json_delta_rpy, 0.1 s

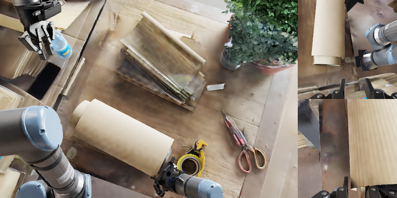R 217 -90 94, -5 59 -81, 97 -15 -17, 23. L 469 383 416, -57 -33 -75, -81 13 56, 33. Camera 242 -54 1254, 23 8 -97, 33 -94 0

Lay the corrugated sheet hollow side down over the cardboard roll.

{"right": {"position": {"x": -1.6, "y": -9.1, "z": 6.3}, "grip": 0.26}}
